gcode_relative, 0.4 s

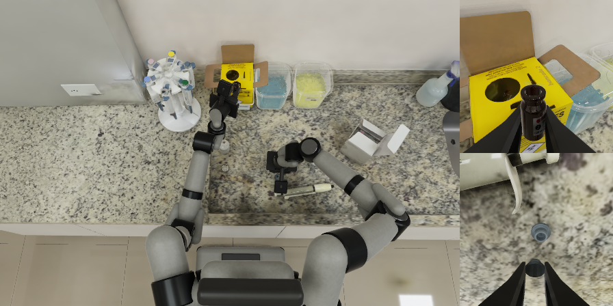R 404 -131 33, 6 -3 -100, 8 100 -3, 17. L 638 28 185, 86 -45 -24, -46 -89 2, 20. Camera 15 27 1242, 35 2 -94, 1 -100 -1

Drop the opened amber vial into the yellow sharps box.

T1 G91 G1 X-1.2 Y0.6 Z-9.8 A0.1 B0.0 C0.0 S11.6
T2 G91 G1 X38.2 Y16.1 Z6.1 A1.6 B0.9 C7.8 S9.1
